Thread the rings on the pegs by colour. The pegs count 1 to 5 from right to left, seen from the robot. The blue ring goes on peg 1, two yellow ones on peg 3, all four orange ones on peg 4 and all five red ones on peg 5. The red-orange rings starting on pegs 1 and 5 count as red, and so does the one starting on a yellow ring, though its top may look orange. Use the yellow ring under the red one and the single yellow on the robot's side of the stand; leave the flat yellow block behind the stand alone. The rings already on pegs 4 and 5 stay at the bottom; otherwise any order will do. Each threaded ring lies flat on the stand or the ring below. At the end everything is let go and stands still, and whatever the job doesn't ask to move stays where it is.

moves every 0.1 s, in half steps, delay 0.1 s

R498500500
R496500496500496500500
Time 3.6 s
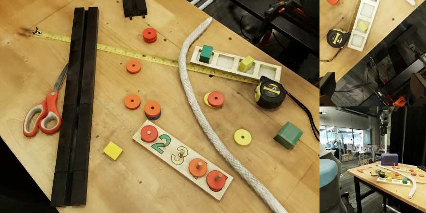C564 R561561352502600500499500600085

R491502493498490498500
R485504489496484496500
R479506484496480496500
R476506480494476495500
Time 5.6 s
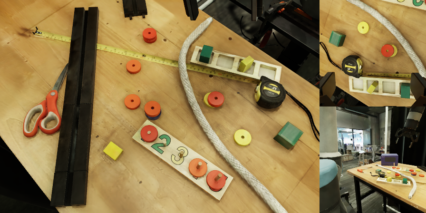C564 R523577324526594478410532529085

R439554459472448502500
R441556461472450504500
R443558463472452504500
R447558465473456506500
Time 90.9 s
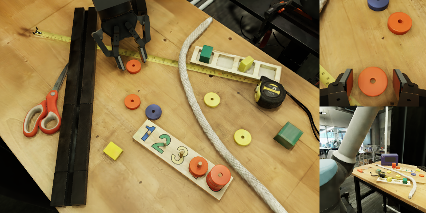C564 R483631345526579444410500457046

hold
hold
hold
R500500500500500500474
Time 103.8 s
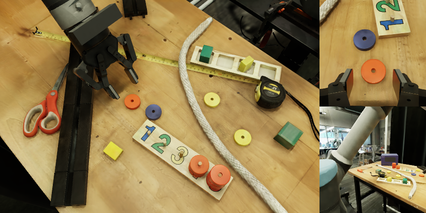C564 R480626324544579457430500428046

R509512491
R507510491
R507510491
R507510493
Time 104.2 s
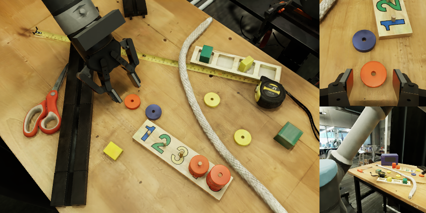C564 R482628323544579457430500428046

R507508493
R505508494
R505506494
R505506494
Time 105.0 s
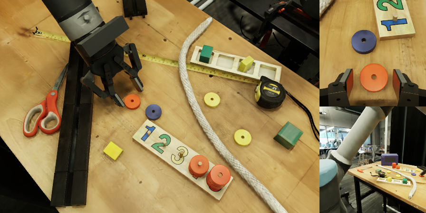C564 R483630321544579457430500428046

R503504494
R503504494
R503504494
R505504494
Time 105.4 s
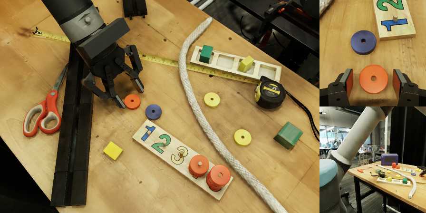C564 R483631321544579457430500428046

R505506494
R505506494
R503504494
R502502496
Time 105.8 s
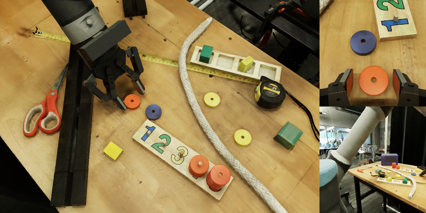C564 R484632321544579457430500428046

hold
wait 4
R500500500500500500474
R500500500500500500474
R500500500500500500477
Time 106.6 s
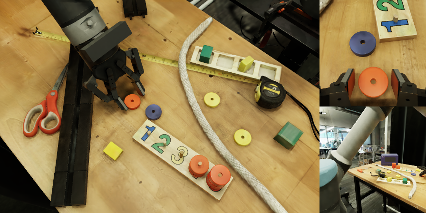C564 R484632320544579457430500428038

R500498500502500500487
R500498500502500500487
R500498500500500500487
hold
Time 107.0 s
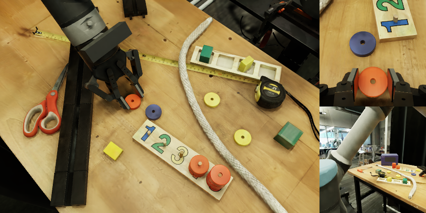C564 R484632320544579457430500428033

hold
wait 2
R498494502
R498490502
R498482500
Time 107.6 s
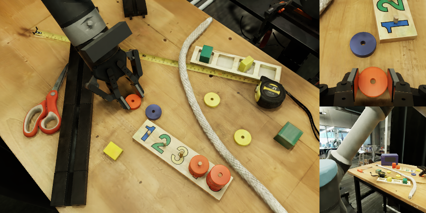C564 R484632320544579457430500428033

R498476500
R496464500
R496456500
R514448481
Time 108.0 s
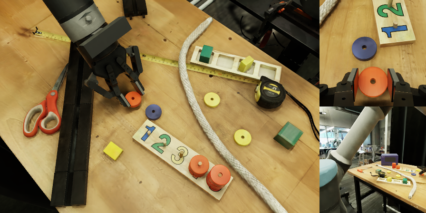C564 R484628320544579457430500428033

R532444461
R545442446
R545442446
R529462466
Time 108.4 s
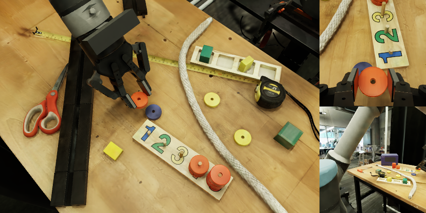C564 R490619314544579457430500428033

R513482485
hold
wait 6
R525502464
R586508387
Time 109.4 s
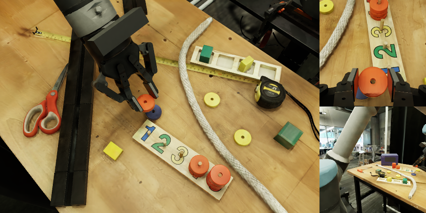C564 R493615310544579457430500428033

R648512326
R646508344
R581504419
R522500480
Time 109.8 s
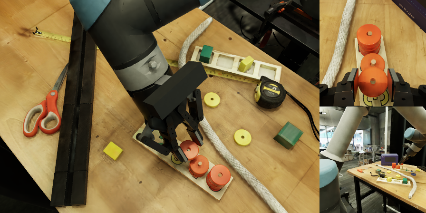C564 R516617284544579457430500428033

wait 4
R505502494
R515506485
R520510480
R513508487
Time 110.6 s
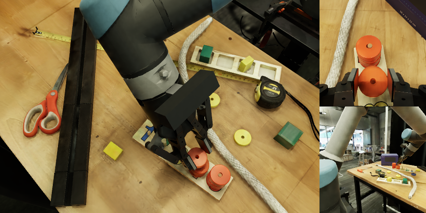C564 R517617283544579457430500428033

R505504494
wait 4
R502504500
R502506500
R500506500
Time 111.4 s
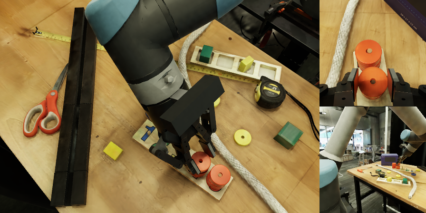C564 R518618282544579457430500428033

R500504500
R500504500
hold
R500504500
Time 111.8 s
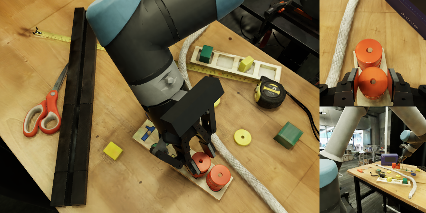C564 R518619282544579457430500428033

R500504500
R500506500
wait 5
R500504500
R500506500
R500506500
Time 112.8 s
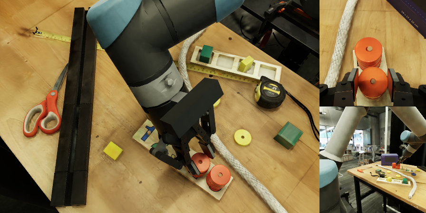C564 R518620282544579457430500428033

R500506500
hold
hold
hold
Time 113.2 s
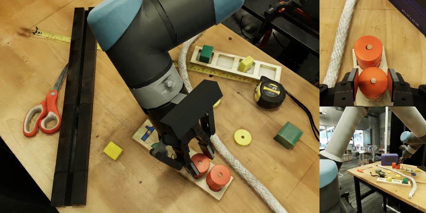C564 R518621282544579457430500428033

hold
R500500500500500500514
R500500500500500500513
R500498500500500500513
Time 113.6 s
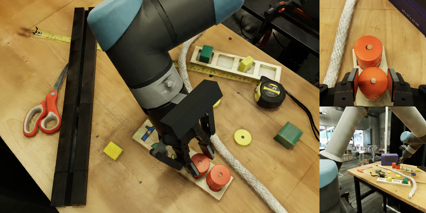C564 R518621282544579457430500428042

hold
R500486500
R500476500
R500462500
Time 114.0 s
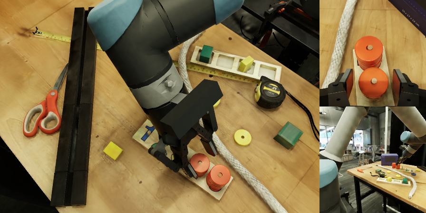C564 R519620282544579457430500428046

R498454500
R496464498
R496480498
R496492498
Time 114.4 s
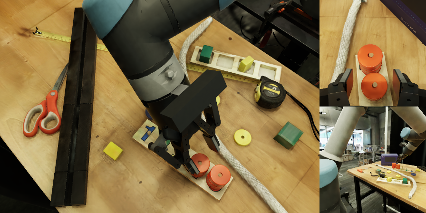C564 R519615282544579457430500428046

R498492500
R498492500
R498492500
R498494500
R498496500
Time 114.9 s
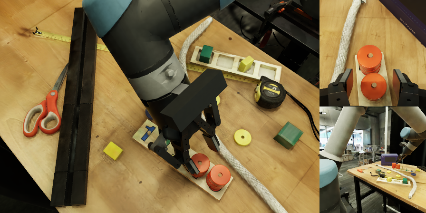C564 R519614282544579457430500428046

hold
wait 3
R499502510502498500500
R497512534502490502500
R498522570504478504500
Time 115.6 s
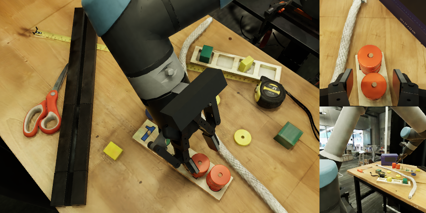C564 R519614283544579458431500428046

R499530602503464506500
R505532625504456504500
R512532634502452500500
R518526634500454496500
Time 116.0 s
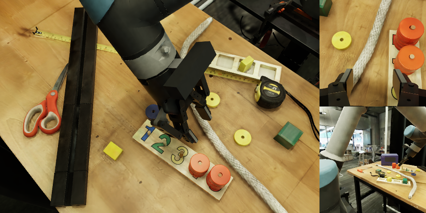C564 R519619301550581470449500414046

R522518620499456494500
R520512598499464494500
R515508563499476494500
R509504531498490496500
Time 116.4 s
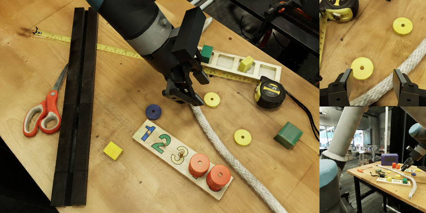C564 R522622321558580483473500404046

R505502508
R502502502
R502504502
R502504502
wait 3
R506510501
R510516499
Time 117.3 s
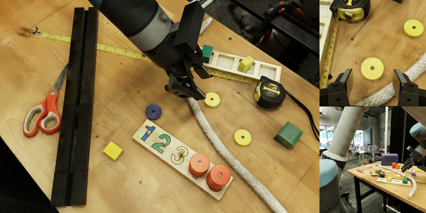C564 R522622323560579484475500403046

R512516497
R512516497
R512516495
R512516495
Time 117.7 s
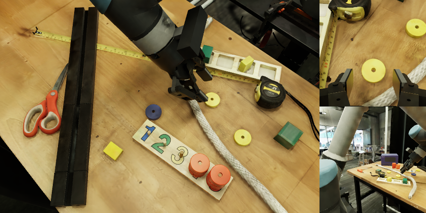C564 R524625323560579484475500403046

R512514495
R510514495
R510512495
R510510495
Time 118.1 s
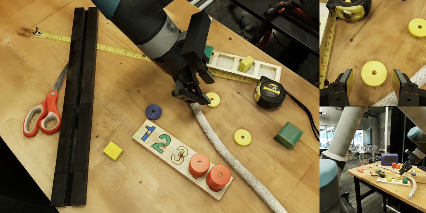C564 R526627323560579484475500403046

R510510495
R508508495
R506508495
R508508497
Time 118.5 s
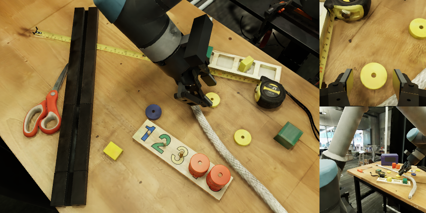C564 R527629322560579484475500403046

R506508497
R506506497
R506506497
R506506497
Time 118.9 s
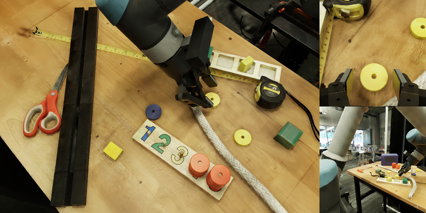C564 R528630322560579484475500403046

R506506497
R506504495
R506506495
R506506495
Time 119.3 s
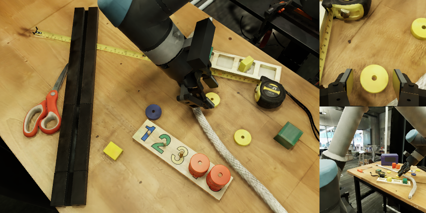C564 R528630322560579484475500403046

R506506497
R506506497
R506506497
R506504497
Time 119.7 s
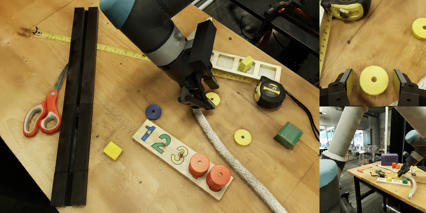C564 R529631322560579484475500403046

R504502496
R502502496
R502500496
hold
hold
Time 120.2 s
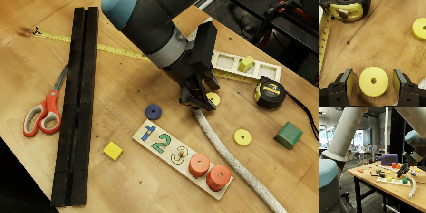C564 R529632322560579484475500403046

hold
hold
hold
R500500500500500500474
R500500500500500500474
